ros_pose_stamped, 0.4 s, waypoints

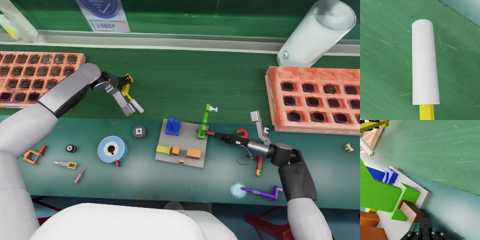R 363 -192 26, 36 82 -44, 35 -55 -75, 0. L 577 230 68, 44 -11 -89, -47 81 -34, 20. Camera 142 -32 841, 33 1 -94, 4 -100 0
right_pose: {position: {x: 0.3634, y: -0.1922, z: 0.0261}, orientation: {x: -0.844, y: -0.070, z: -0.254, w: 0.467}}
right_gripper: {position: 0.0000}
left_pose: {position: {x: 0.5774, y: 0.2299, z: 0.0678}, orientation: {x: -0.281, y: 0.931, z: -0.122, w: 0.198}}
left_gripper: {position: 0.0200}

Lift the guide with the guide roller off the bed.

right_pose: {position: {x: 0.3639, y: -0.1925, z: 0.0256}, orientation: {x: -0.844, y: -0.068, z: -0.253, w: 0.467}}
left_pose: {position: {x: 0.5968, y: 0.2952, z: 0.0436}, orientation: {x: -0.155, y: 0.967, z: 0.004, w: 0.202}}
left_gripper: {position: 0.0047}
